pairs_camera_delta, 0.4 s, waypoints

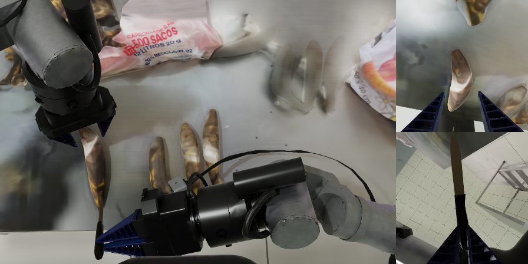R -144 168 688, -95 21 21, 28 87 41, 12. L -196 9 804, -4 42 91, 90 -37 21, 49. Camera 856, 11 -26 -96

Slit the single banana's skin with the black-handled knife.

R: position x=+2 y=-6 z=-23 rotation rx=+0.8 ry=-0.1 rz=-0.1 grip=-12 | L: position x=+3 y=-8 z=-21 rotation rx=+0.4 ry=+0.1 rz=+0.0 grip=+1
